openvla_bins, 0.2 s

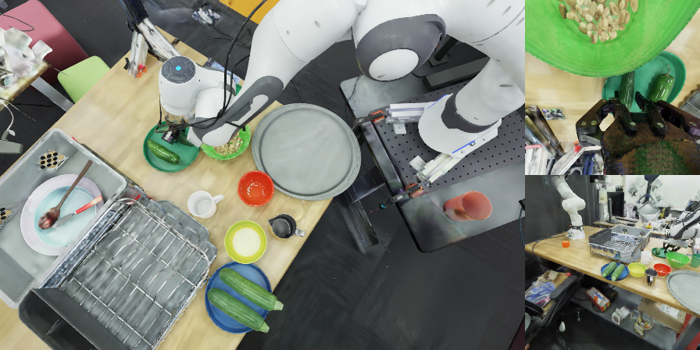R -273 -130 901, -27 28 92, -44 81 -38, 42. Camera 854, 0 -28 -96

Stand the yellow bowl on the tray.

128 128 128 128 128 128 119
